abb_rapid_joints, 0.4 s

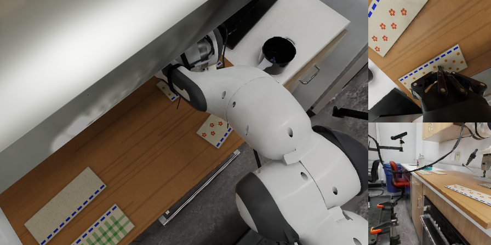R joints -9 39 -11 -80 9 119 13, 698 -204 63, 1 2 -100, 56 83 2, 0. Camera 325 141 907, 28 -26 -93, -68 -73 0
MoveAbsJ [-8.6,39.1,-10.8,-80.0,8.8,118.7,12.9], vmax, fine, tool0;
g_MoveTo 0.4;

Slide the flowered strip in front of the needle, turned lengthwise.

MoveAbsJ [-7.4,29.5,-11.7,-89.8,6.3,118.8,10.2], vmax, fine, tool0;
g_MoveTo 0.0;
